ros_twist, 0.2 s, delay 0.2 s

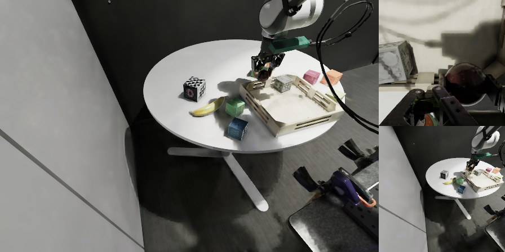R 662 -38 99, 1 1 -100, 18 98 2, 53. Camera 146 532 534, 65 -26 -71, -43 -90 -7

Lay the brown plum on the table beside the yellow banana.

twist: {linear: {x: -0.064, y: 0.263, z: -0.006}, angular: {x: 0.00, y: -0.01, z: -0.02}}
gripper: {position: 0.013}
